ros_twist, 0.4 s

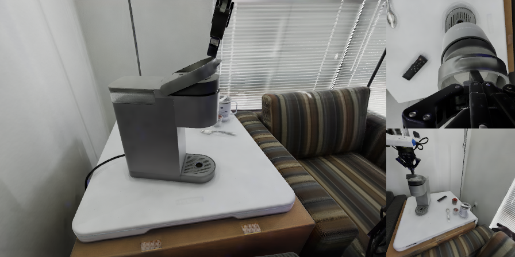R 633 132 368, 18 15 -97, -62 78 1, 0. Camera 323 472 432, 64 -57 -51, -67 -74 -1

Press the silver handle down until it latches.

twist: {linear: {x: -0.001, y: 0.001, z: 0.000}, angular: {x: -0.01, y: 0.00, z: 0.01}}
gripper: {position: 0.000}
